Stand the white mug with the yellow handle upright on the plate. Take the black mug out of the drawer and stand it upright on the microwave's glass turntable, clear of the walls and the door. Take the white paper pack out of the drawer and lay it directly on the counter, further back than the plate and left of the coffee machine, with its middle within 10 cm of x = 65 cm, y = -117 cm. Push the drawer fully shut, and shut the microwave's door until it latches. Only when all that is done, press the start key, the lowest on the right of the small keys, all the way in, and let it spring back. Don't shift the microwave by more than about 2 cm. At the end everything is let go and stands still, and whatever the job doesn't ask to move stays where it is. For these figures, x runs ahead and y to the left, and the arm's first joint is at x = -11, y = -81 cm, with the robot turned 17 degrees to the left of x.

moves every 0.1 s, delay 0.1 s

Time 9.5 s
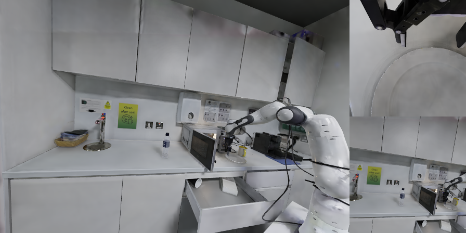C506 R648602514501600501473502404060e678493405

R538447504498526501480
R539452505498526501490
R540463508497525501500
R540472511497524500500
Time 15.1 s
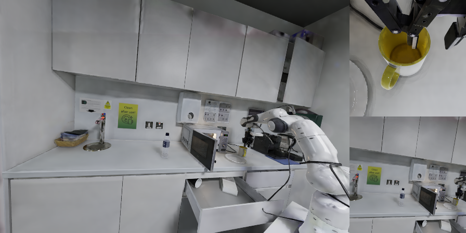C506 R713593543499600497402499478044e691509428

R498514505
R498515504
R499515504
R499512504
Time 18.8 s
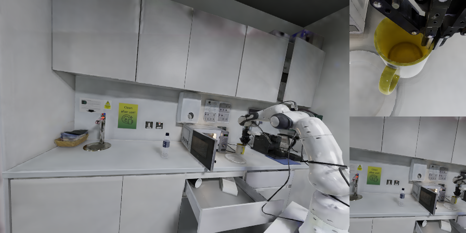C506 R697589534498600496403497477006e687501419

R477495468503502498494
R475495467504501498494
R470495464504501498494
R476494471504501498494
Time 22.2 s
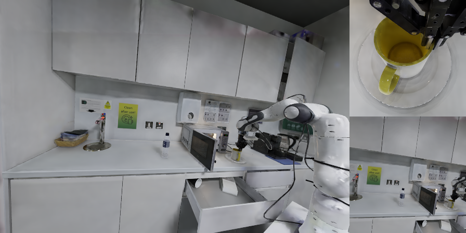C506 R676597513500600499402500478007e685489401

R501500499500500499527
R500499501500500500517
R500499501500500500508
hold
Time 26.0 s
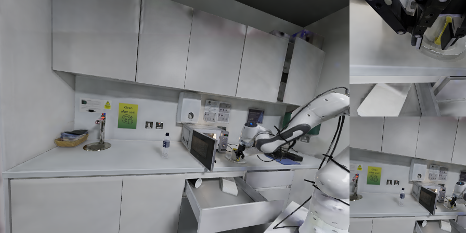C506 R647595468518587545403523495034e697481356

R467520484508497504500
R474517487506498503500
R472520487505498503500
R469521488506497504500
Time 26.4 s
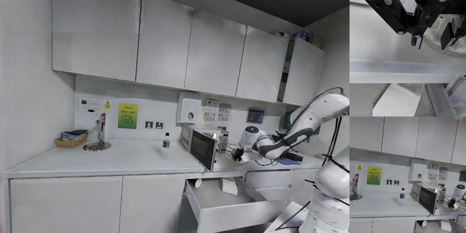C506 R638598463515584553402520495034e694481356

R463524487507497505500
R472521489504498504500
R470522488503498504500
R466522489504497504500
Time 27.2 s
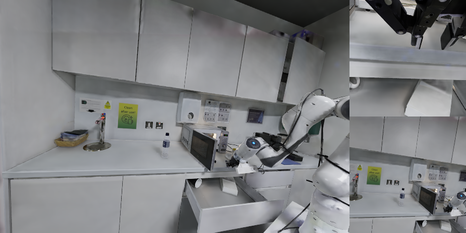C506 R620608454504576564401514491034e685481363

R460527494506497504500
R468523497504498503500
R466527498503497503500
R465530500504496504500
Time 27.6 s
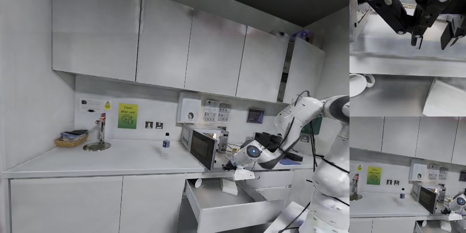C506 R611614451499572569401510487034e680482371

R461535500505494505500
R468531499503496504500
R468535500502495504500
R467538503503494504500
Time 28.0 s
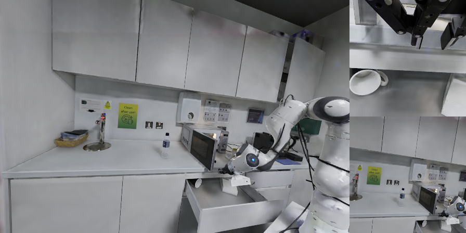C506 R603621451492569572402507482034e674485381

R466540504503493504500
R471536502502494503500
R473534502501495503500
R476530503501496503500
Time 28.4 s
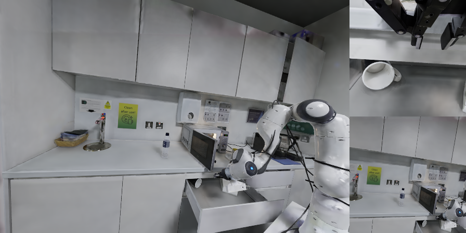C506 R596630452484566574403504475034e669490392

R479526503502496503500
R482524503501496502500
R485521502501497502500
R488518502
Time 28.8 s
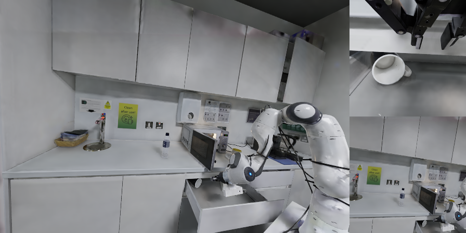C506 R592635452479564574404501471034e665494399

R489516502501498501500
R490515502
R491515502501498501500
R491515503
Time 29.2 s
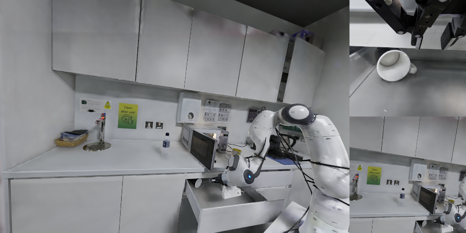C506 R589638452476563574405500469034e663496402

R493512502e495512516
R495510502e497510514
R496508501
R497506501
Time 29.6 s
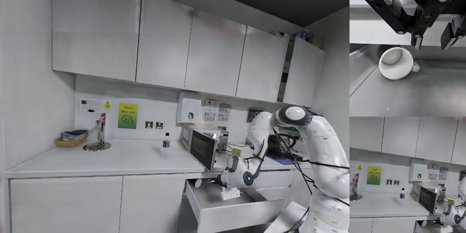C506 R588640453475562574405500469034e662498404

R498505501
R498505501
R498505501
R499504501
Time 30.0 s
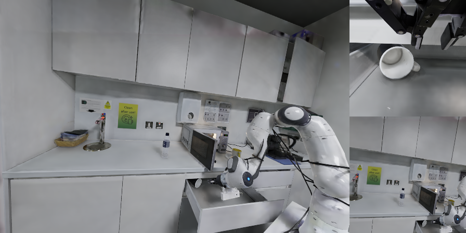C506 R588641453475562574405500469034e662499405

R499503501
hold
hold
hold
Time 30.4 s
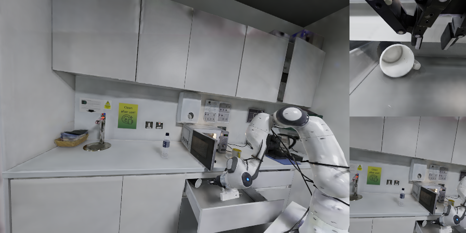C506 R587642453476563574405500469034e662499406

hold
hold
hold
hold
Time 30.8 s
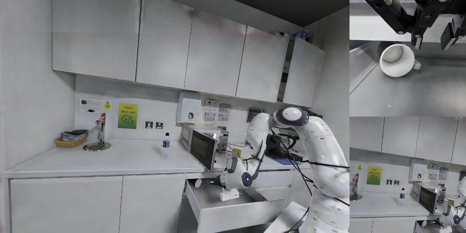C506 R587642453475563574405500468034e662500407

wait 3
R488507502503496501500
R476514505505492502500
R471519504505492503500
R465527504504492503500
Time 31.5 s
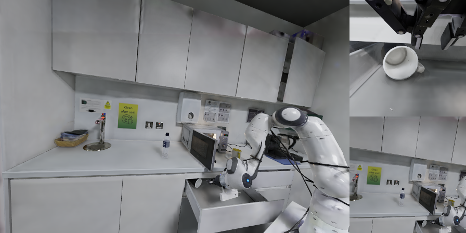C506 R583642454470559575407501462034e660502409

R461532505504491504500e481541534
R464531505504492504500e484540533
R463533506504492504500
R464533506504492504500
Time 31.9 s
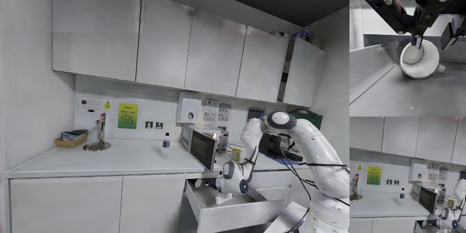C506 R573648456461553575411501454034e656511416

R465530506503492503500
R469525509502494502500e490536522
R475520511502496501500e493530518
R480516511502497500500
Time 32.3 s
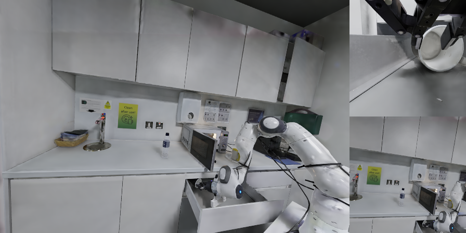C506 R564654458455550574415500448034e654520422

R484513509
R488511507
R490509506
R491508506
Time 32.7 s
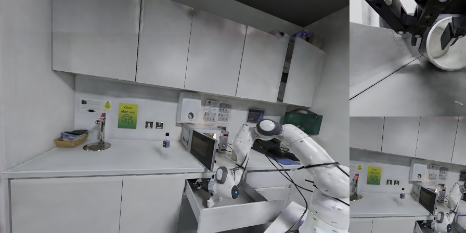C506 R561655462454548575415501447034e653524424

R492508505
R492509505
R493510503e501511507
R495510501e501509506
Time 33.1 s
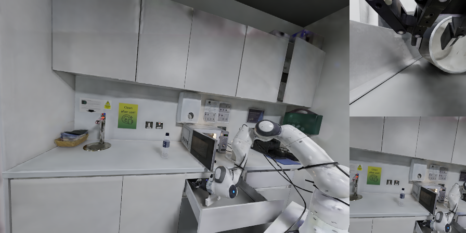C506 R559655464454547575415501448034e653525425

R497510499498498500500
R498509497497498500500
R498508496497498500500
R498507496497499499500
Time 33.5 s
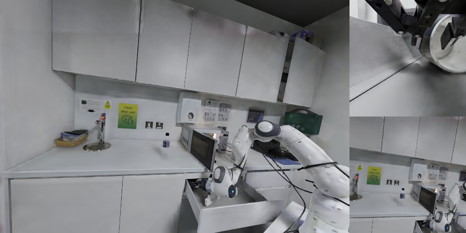C506 R558656465454547575415501447034e653527426

R498506496
R498505498
R499503499
hold
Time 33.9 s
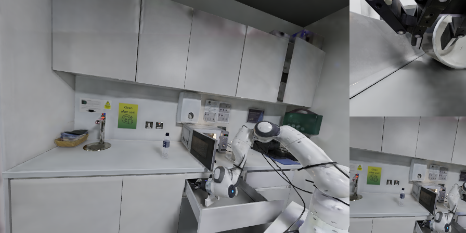C506 R558657464453549574416500446034e653527427

hold
hold
hold
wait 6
R502500500500500500466
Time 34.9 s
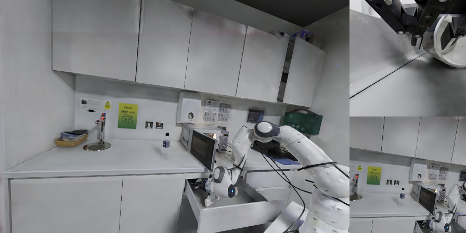C506 R557658464453549573416500446034e653528427

R502500500500500500466
R501500500500500500469
R501500500500500500479
R501500499500500500488
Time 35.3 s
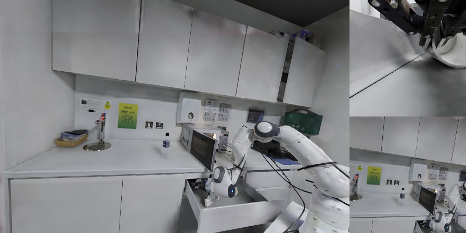C506 R558658464453550573416500446008e653528427

R501500499500500500492
R501500499500500500491
R501500499500500500491
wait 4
R507498490500504500491
R513495481499507500491
R523494478497515499491
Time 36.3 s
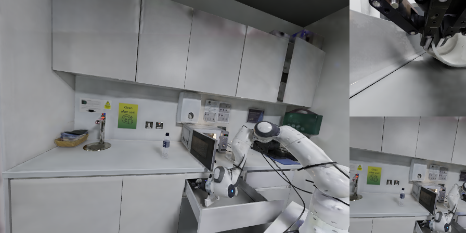C506 R558658463455550574415500448008e653527426

R531493477495521499491
R535492479495525499491
R537491483495526499491
R539491485495527499491e504492498
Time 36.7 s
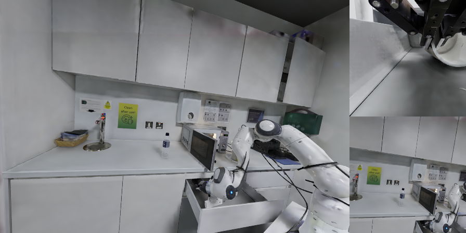C506 R566657457473556578405499468009e652525424

R539490487495528499491e505494500
R539489488495528499491
R538488490496528499491
R537487491496527497491
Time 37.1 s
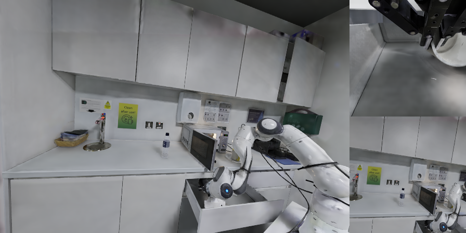C506 R576656452497563578400500495009e652523424

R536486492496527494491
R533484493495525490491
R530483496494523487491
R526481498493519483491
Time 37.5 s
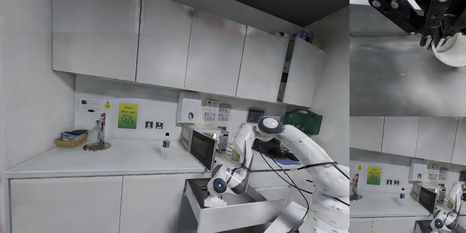C506 R588655447521568570403509521009e652523423

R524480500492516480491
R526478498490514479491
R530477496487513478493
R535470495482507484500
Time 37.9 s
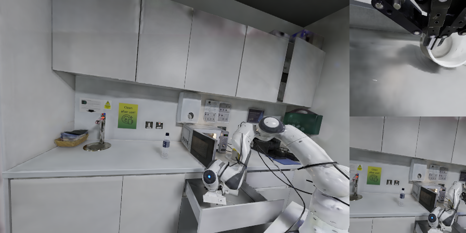C506 R596650445544568558410529533000e654521424

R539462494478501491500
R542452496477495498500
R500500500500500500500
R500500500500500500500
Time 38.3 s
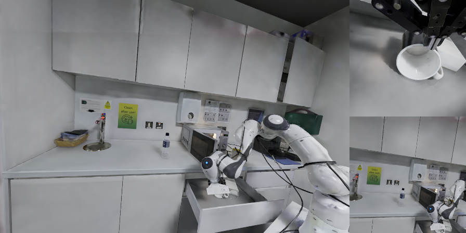C506 R604641444548577542412540527000e661518426

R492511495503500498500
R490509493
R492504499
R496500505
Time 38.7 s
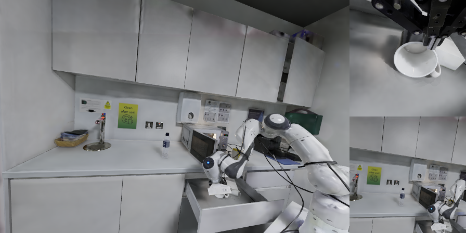C506 R602644441548576544413541526000e662517425

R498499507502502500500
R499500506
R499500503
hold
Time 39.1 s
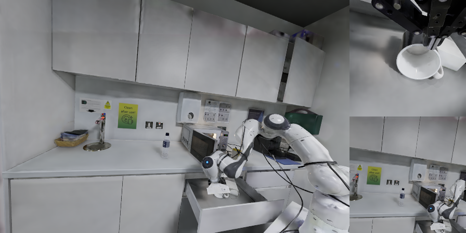C506 R602644443549576543413540528000e661518425

hold
hold
hold
hold
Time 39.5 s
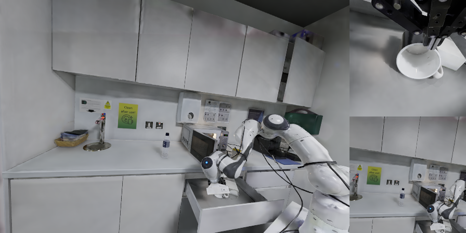C506 R602644442550575543413541529000e661518426

hold
hold
hold
hold
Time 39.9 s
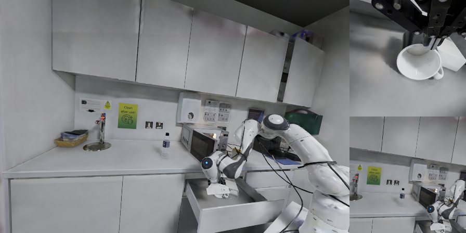C506 R602644443549575544413541528000e661518426

hold
R503496503498502506540
R506492505496503513540
R508490508493504519540
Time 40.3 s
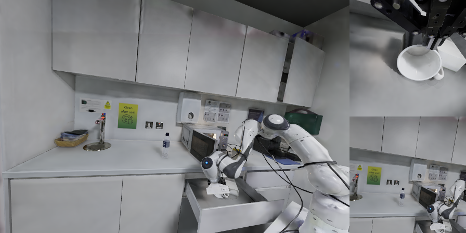C506 R601644443548577543412538530012e664517426

R512488510492504522540
R515491512493504523540
R515495510494504523540
R513501507495503522540e545474489
